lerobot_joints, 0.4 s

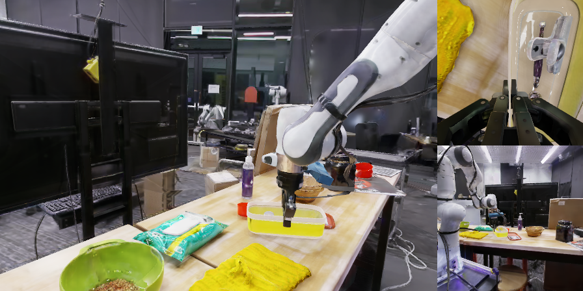R joints -4 -2 5 -145 -3 145 -45, 464 -1 58, 4 -6 -100, 73 -68 7, 3. Camera -21 611 420, 80 -58 -18, -58 -81 3
{"j1.pos": -4.1, "j2.pos": -1.7, "j3.pos": 5.3, "j4.pos": -145.4, "j5.pos": -3.1, "j6.pos": 144.7, "j7.pos": -44.8, "grip.pos": 4}

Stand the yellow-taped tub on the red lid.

{"j1.pos": -3.8, "j2.pos": -8.2, "j3.pos": 5.1, "j4.pos": -143.7, "j5.pos": -1.6, "j6.pos": 137.4, "j7.pos": -46.3, "grip.pos": 0}
